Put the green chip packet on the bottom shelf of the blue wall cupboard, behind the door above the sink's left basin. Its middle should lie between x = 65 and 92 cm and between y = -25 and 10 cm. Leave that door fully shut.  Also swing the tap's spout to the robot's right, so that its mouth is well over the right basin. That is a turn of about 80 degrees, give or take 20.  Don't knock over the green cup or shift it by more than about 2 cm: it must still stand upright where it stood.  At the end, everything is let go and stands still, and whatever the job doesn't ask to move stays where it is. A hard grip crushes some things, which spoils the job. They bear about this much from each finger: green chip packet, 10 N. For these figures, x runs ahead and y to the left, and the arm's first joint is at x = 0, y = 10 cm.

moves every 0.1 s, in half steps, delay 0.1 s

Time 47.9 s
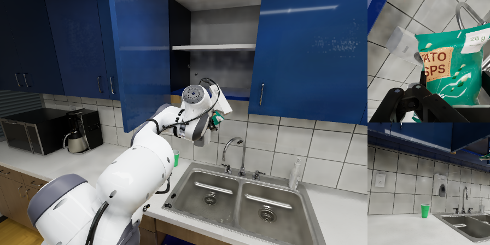C519 R531569465525551582540572443073e455576317

R531388563500474518500
R537394580494476512500
R541396597491478504500
R539408625485484499500e563432668
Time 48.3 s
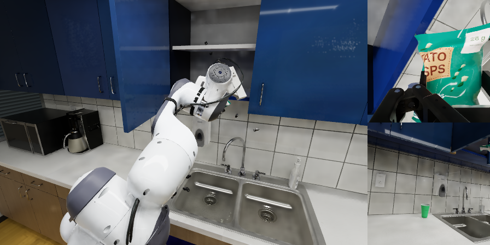C519 R537549469511547588535581453073e469575326

R535414644483490496500e547426690
R521434645480496494500
R511446637480500492500
R503454622480504492500
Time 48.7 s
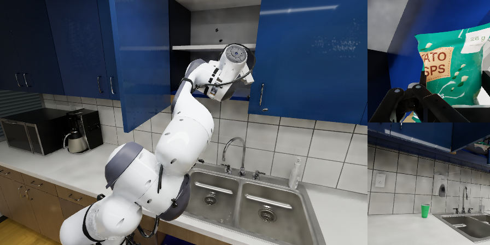C519 R545536487505548587535581453073e479569348

R498466589482504492500
R495474585484504493500
R494482590485504495500
R493486596485504495500
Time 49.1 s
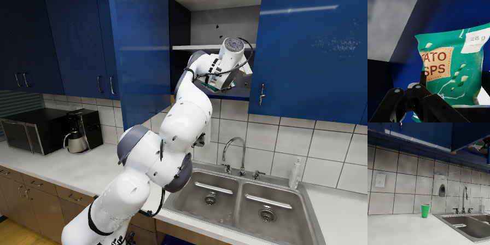C519 R548533498507551586533580450073e480566364

R485486586487502495500
R478492573488502492500
R478498556488502492500
R482506545488502491500
